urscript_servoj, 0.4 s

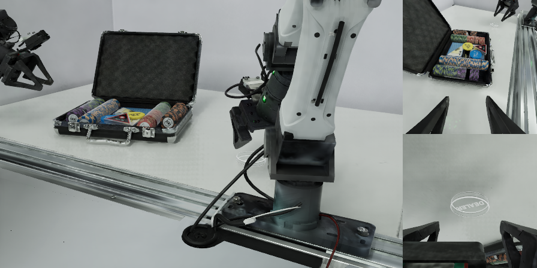R joints 25 61 21 -16 -13 -20, 212 -262 54, 40 43 -81, -75 66 -2, 80. L joints 8 51 23 -37 52 60, 187 293 113, 34 -75 -57, -91 -42 0, 62. Camera -497 -514 318, 84 44 -32, 47 -88 1
servoj([0.4314, 1.0659, 0.3627, -0.2816, -0.2209, -0.3564]) # right
rq_move(42) # right
servoj([0.1311, 0.8919, 0.3954, -0.6450, 0.9068, 1.0417]) # left
rq_move(90) # left

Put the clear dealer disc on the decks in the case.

servoj([0.4181, 1.1018, 0.3643, -0.2529, -0.2544, -0.3720]) # right
rq_move(39) # right
rq_move(89) # left
